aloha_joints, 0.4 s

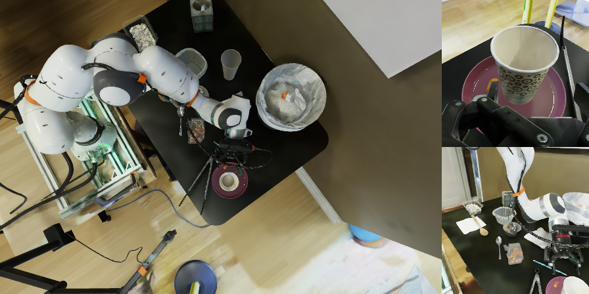R joints -4 55 -28 -97 -40 122 -47, 436 -450 105, -54 -65 -53, -77 63 1, 88. Camera 383 -440 1104, 8 10 -99, 86 -52 2
[-0.078, 0.954, -0.482, -1.686, -0.699, 2.131, -0.813, 1.00]

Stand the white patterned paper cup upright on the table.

[-0.159, 1.072, -0.483, -1.611, -0.717, 2.226, -0.801, 1.00]
